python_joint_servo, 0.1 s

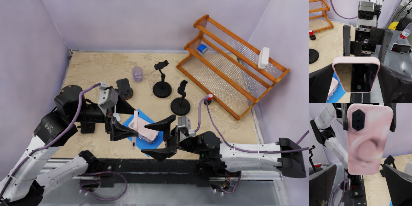R joints 78 52 23 51 -4 10, 54 34 323, 13 92 37, 99 -8 -15, 88. L joints -39 46 69 -34 50 -3, 83 69 391, 1 -99 -14, -98 -3 20, 75. Camera -152 11 957, 48 -1 -88, 0 -100 1
right.servo_j([1.364, 0.915, 0.408, 0.891, -0.068, 0.176])
right.gripper.move(0.088)
left.servo_j([-0.679, 0.799, 1.206, -0.600, 0.875, -0.052])
left.gripper.move(0.075)

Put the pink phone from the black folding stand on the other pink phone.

right.servo_j([1.398, 0.898, 0.358, 1.031, -0.013, 0.195])
right.gripper.move(0.089)
left.servo_j([-0.749, 0.777, 1.164, -0.476, 0.877, -0.124])
left.gripper.move(0.063)
